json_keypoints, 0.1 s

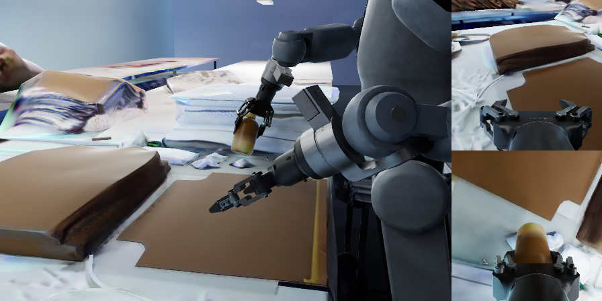R 439 -282 102, 44 -1 -90, 79 47 38, 67. L 310 318 125, 79 -24 -56, -29 -96 0, 103. Camera 101 989 398, 29 -92 -25, -95 -30 -1
{"right": {"points": [386.0, -280.0, 210.0, 404.6, -302.1, 85.7, 473.5, -261.4, 119.1]}, "left": {"points": [214.8, 347.3, 191.9, 291.9, 259.5, 124.5, 327.7, 377.4, 124.5]}}

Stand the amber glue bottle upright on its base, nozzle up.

{"right": {"points": [362.2, -268.1, 205.2, 400.2, -287.6, 90.8, 432.7, -260.2, 105.8]}}
